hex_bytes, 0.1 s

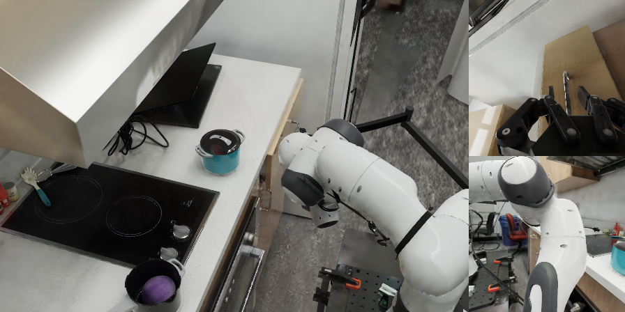R 223 1098 1352, -20 -28 94, -45 88 17, 45. Camera 1176, 0 66 75, 100 0 0

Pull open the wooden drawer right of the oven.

7FB8028028007F17FD7E8
